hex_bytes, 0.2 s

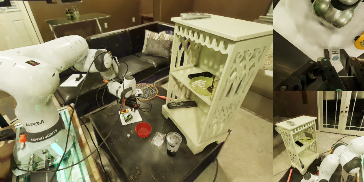R -59 875 933, 4 100 8, -89 0 46, 22. Camera 895, -2 58 81, 100 4 0

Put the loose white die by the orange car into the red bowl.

7FD80D7DE800800800FFF
